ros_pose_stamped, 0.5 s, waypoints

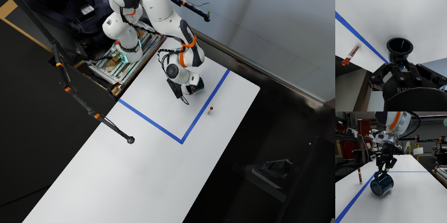R 473 30 116, 22 43 -88, -88 48 1, 36. Camera 646 -521 1310, -16 24 -96, 82 57 0
pose: {position: {x: 0.4731, y: 0.0296, z: 0.1162}, orientation: {x: -0.495, y: 0.833, z: 0.131, w: 0.209}}
gripper: {position: 0.0358}

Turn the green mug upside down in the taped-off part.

pose: {position: {x: 0.4778, y: 0.0426, z: 0.1255}, orientation: {x: -0.507, y: 0.859, z: -0.032, w: -0.057}}
gripper: {position: 0.0356}
